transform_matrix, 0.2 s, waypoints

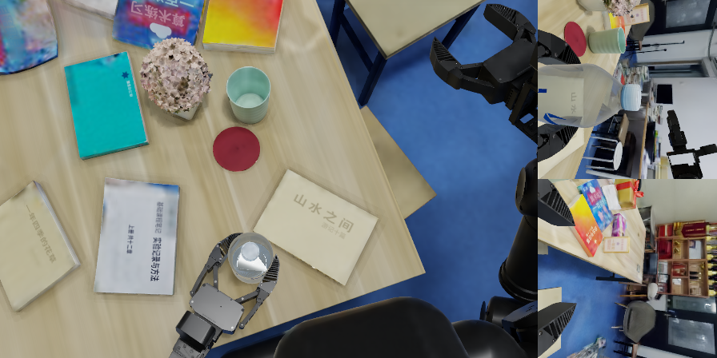R 479 -342 267, 94 24 -25, 25 -97 1, 94. L 261 41 115, 64 -76 -15, -77 -64 1, 63. Camera 162 54 1017, 22 -7 -97, -31 -95 0
right matrix: 0.238 0.254 0.937 0.479 0.075 -0.967 0.243 -0.342 0.968 0.012 -0.249 0.267; gripper: 0.094
left matrix: 0.098 -0.766 0.635 0.261 -0.108 -0.643 -0.758 0.041 0.989 0.006 -0.146 0.115; gripper: 0.063

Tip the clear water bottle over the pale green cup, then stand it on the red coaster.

left matrix: 0.091 -0.766 0.636 0.261 -0.105 -0.642 -0.759 0.041 0.990 0.002 -0.139 0.160; gripper: 0.040
